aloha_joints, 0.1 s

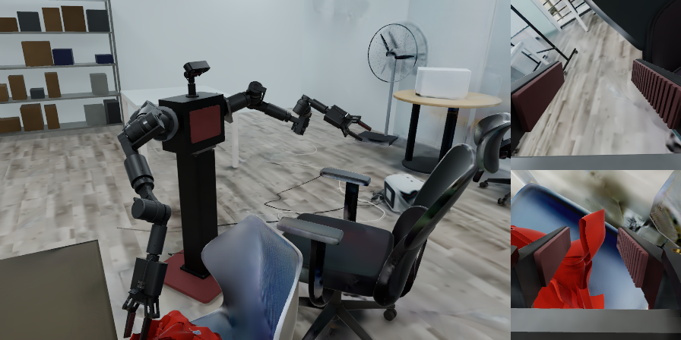R joints -34 24 -13 -35 106 45 80, 551 -944 564, 13 -51 -85, -99 -10 -9, 51. L joints 35 53 -58 -100 -11 80 -28, 740 365 907, 91 3 -41, -21 -83 -52, 70. Camera 1330 -1475 1393, -53 78 -34, 83 56 0
[0.619, 0.929, -1.012, -1.752, -0.196, 1.402, -0.491, 0.81, -0.588, 0.411, -0.231, -0.603, 1.853, 0.786, 1.399, 0.59]

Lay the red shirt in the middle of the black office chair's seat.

[0.615, 0.921, -1.023, -1.749, -0.221, 1.397, -0.475, 0.82, -0.627, 0.439, -0.211, -0.556, 1.879, 0.777, 1.375, 0.61]
